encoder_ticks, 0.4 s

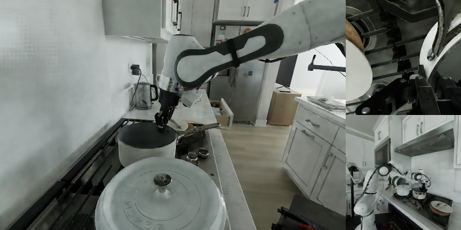R joints 2 12 12 -103 -2 127 -6, 650 156 130, 19 6 -98, -34 94 0, 7. Camera 214 589 425, 62 -70 -36, -74 -67 4
2069,2188,2187,877,2020,3487,1979,7

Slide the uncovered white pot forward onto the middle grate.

2067,2168,2187,853,2029,3499,1973,0
